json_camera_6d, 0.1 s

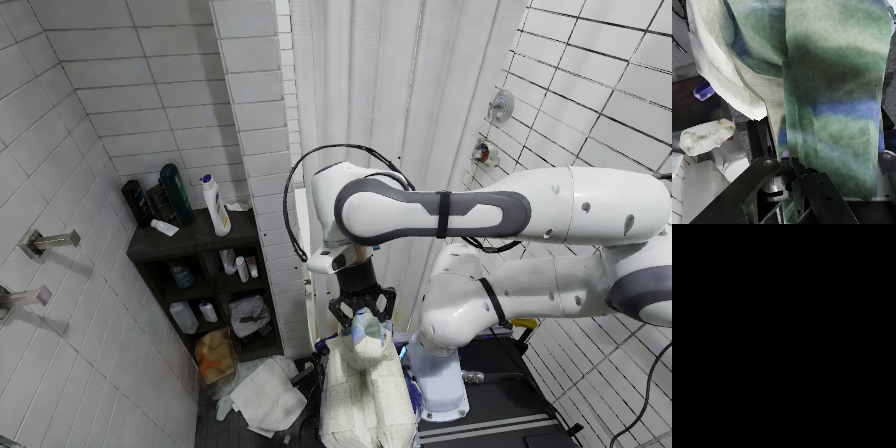R 71 226 644, 24 95 19, 97 -22 -11, 34. Camera 906, 0 -76 -65
{"arm": {"position": [0.071, 0.226, 0.644], "rotation": [0.062, -0.215, 0.975, 0.968, -0.225, -0.111], "gripper": 0.034}}

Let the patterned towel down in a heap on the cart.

{"arm": {"position": [0.073, 0.258, 0.668], "rotation": [0.050, -0.325, 0.944, 0.952, -0.271, -0.144], "gripper": 0.000}}
